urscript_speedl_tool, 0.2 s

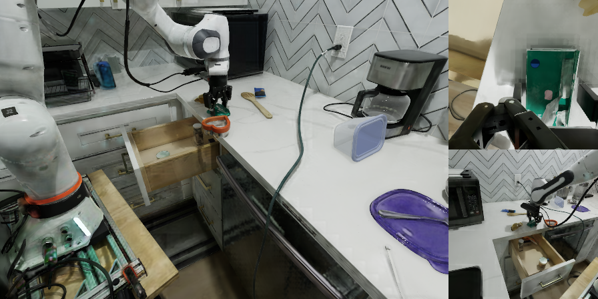R -28 393 858, 0 100 0, 68 0 73, 63. Camera 404, -1 56 83, 100 1 0

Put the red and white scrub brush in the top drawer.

speedl(in_tool([-0.010, -0.009, -0.175, 0.00, 0.00, -0.11]), a=5)
rq_move(72)
